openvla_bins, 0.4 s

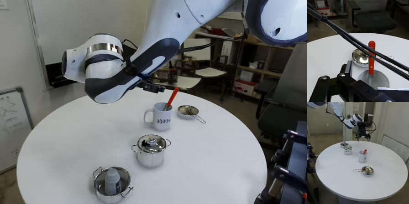R 15 -63 756, 75 12 65, 56 40 -72, 88. Camera 488, 5 -89 -46

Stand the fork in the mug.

128 128 128 128 128 128 254
